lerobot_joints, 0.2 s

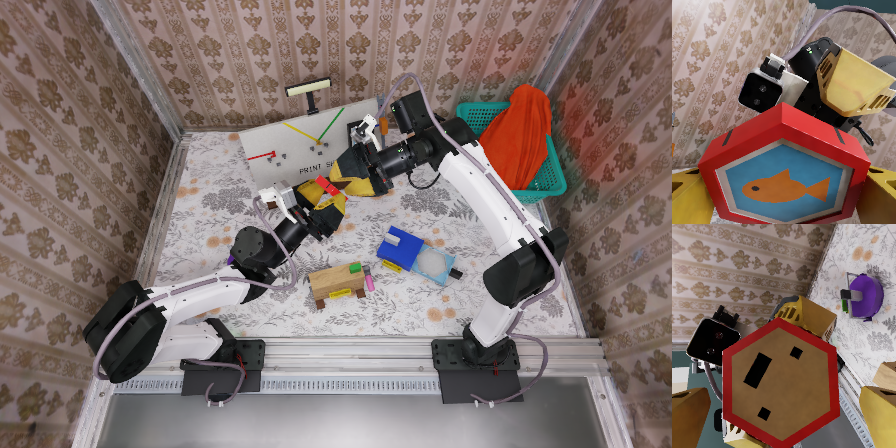R joints 26 100 107 -63 -63 25, 267 7 349, -20 90 -38, 29 -31 -91, 86. L joints -48 70 27 64 3 -29, 257 32 339, 62 -70 36, -77 -46 44, 72. Camera -165 4 949, 49 2 -87, 0 -100 -3
{"right_j1.pos": 26.4, "right_j2.pos": 99.6, "right_j3.pos": 106.6, "right_j4.pos": -63.2, "right_j5.pos": -63.4, "right_j6.pos": 24.6, "right_grip.pos": 93, "left_j1.pos": -48.0, "left_j2.pos": 69.6, "left_j3.pos": 27.4, "left_j4.pos": 63.8, "left_j5.pos": 3.2, "left_j6.pos": -28.6, "left_grip.pos": 77}

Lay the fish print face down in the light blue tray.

{"right_j1.pos": 27.5, "right_j2.pos": 98.3, "right_j3.pos": 104.3, "right_j4.pos": -57.7, "right_j5.pos": -62.6, "right_j6.pos": 28.0, "right_grip.pos": 94, "left_j1.pos": -48.0, "left_j2.pos": 69.6, "left_j3.pos": 27.4, "left_j4.pos": 63.8, "left_j5.pos": 3.2, "left_j6.pos": -28.6, "left_grip.pos": 65}
